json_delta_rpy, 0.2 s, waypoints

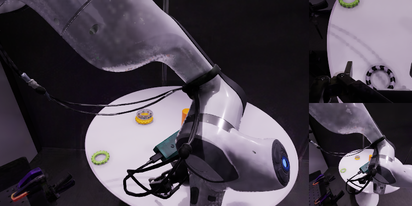R 468 -215 74, -1 73 -68, 100 0 -1, 84. Camera 186 -479 525, 61 63 -48, 72 -70 0

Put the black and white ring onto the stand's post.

{"arm": {"position": {"x": 4.7, "y": -16.9, "z": -8.5}, "rotation": {"roll": 2.0, "pitch": -0.7, "yaw": 0.0}}}
